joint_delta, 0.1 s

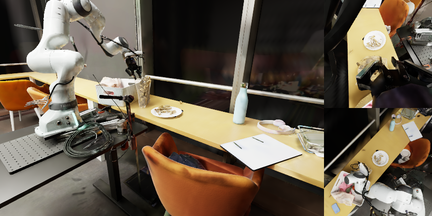R joints 44 22 -27 -108 -26 111 -45, 563 59 238, -7 -61 -79, -97 21 -8, 41. Camera -306 -961 466, 70 62 -34, 66 -75 -1

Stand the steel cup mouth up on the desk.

R505468498508489464483499
